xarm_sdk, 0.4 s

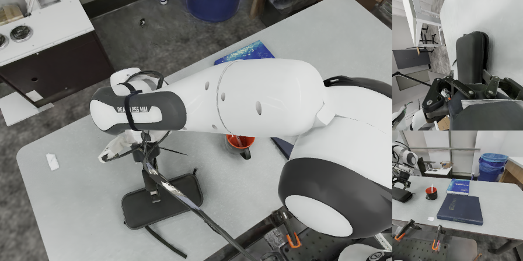R 458 360 69, -75 24 -62, 58 -20 -79, 82. Camera 314 316 768, 33 -20 -92, -52 -85 0
arm.set_servo_cartesian([458.4, 359.6, 69.4, -128.1, 0.6, 72.0])
arm.set_gripper_position(850)

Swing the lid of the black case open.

arm.set_servo_cartesian([457.0, 359.3, 68.4, -128.1, 0.5, 71.5])
